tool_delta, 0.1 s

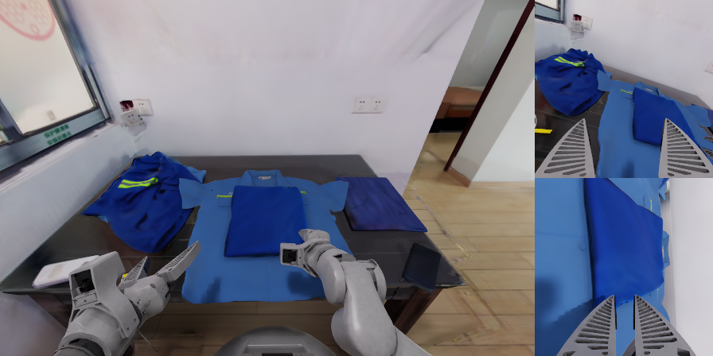R 109 537 471, -7 61 79, 5 -79 61, 29. L -224 422 327, 3 37 93, 95 -31 10, 119. Base. Camera 617, 0 54 84, 100 0 0

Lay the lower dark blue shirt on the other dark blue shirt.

R455522507505498507501 L500500500500500500500 B500500500
